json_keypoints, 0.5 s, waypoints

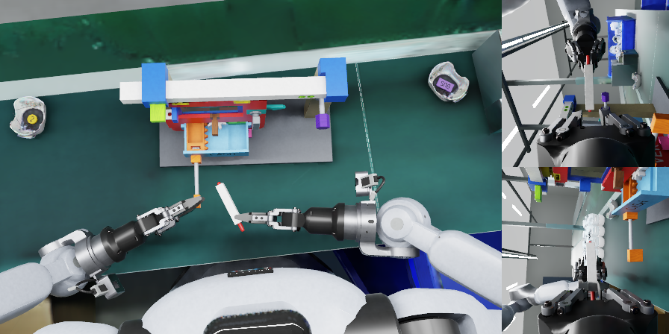R 210 6 198, 16 97 -16, 5 -17 -98, 15. L 251 83 189, 34 -92 16, 4 -16 -99, 26. Camera 120 -3 1273, 17 -2 -99, -11 -99 0
{"right": {"points": [190.1, -110.6, 216.3, 209.0, 9.1, 214.5, 210.7, 3.4, 180.5]}, "left": {"points": [209.2, 194.0, 169.1, 251.5, 79.4, 165.9, 249.6, 86.7, 211.4]}}

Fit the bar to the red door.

{"right": {"points": [190.3, -111.1, 214.9, 209.8, 7.3, 205.9, 210.8, 4.0, 186.2]}, "left": {"points": [222.4, 154.4, 174.6, 265.5, 40.2, 172.1, 263.2, 47.3, 216.8]}}
